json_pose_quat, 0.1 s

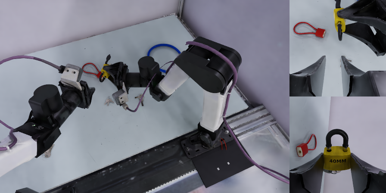R 365 -33 130, 45 89 -11, 13 5 99, 43. L 305 49 158, 74 -61 -27, -64 -77 -2, 25. Camera -111 -10 700, 48 -18 -86, -37 -93 -1
{"right": {"position": [0.365, -0.033, 0.130], "rotation": [0.124, 0.205, 0.715, 0.656], "gripper": 0.043}, "left": {"position": [0.305, 0.049, 0.158], "rotation": [0.197, 0.745, -0.278, 0.573], "gripper": 0.025}}

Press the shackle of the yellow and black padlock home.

{"right": {"position": [0.362, -0.025, 0.158], "rotation": [0.154, 0.166, 0.694, 0.683], "gripper": 0.000}, "left": {"position": [0.310, 0.043, 0.165], "rotation": [0.216, 0.728, -0.263, 0.595], "gripper": 0.026}}
